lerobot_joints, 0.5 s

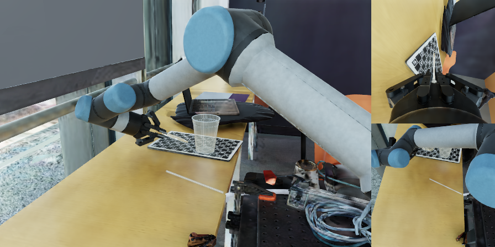R joints -205 -30 56 -89 -150 31, 648 -392 59, -58 -68 -45, -29 -35 89, 7. Camera 304 584 415, 24 -92 -30, -97 -25 0
{"j1.pos": -205.2, "j2.pos": -29.7, "j3.pos": 56.0, "j4.pos": -89.3, "j5.pos": -149.6, "j6.pos": 30.6, "grip.pos": 8}

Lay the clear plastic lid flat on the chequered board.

{"j1.pos": -205.2, "j2.pos": -29.6, "j3.pos": 56.0, "j4.pos": -89.3, "j5.pos": -149.6, "j6.pos": 30.6, "grip.pos": 56}
